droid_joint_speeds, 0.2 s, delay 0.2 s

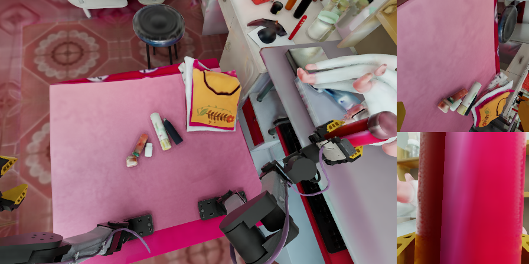R joints -64 72 24 77 9 -5, 132 -524 333, 24 -85 46, -96 -28 0, 66. L joints 66 100 88 -84 49 3, 235 408 204, 66 -38 -65, 61 -25 75, 93. Camera 87 -19 776, 29 -17 -94, -22 -97 11

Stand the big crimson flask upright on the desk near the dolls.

[-0.01, 0.05, -0.03, 0.08, -0.01, 0.00, 0.73, 0.00, 0.00, 0.00, 0.00, 0.00, 0.00, 0.00]
